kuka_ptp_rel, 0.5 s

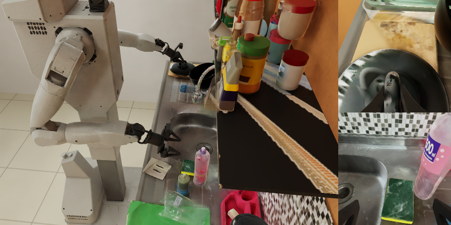R joints 31 -4 -3 126 -3 -27 1, 442 -246 152, 92 1 -39, 1 -100 1, 89. L joints -35 48 22 -92 48 19 11, 446 647 88, 81 4 -59, 5 -100 0, 17. Torso joints -111. Base. Head 0 52. Camera 452 -1151 1144, -4 76 -65, 100 6 0

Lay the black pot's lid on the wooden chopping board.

L: GRIP(48.1)
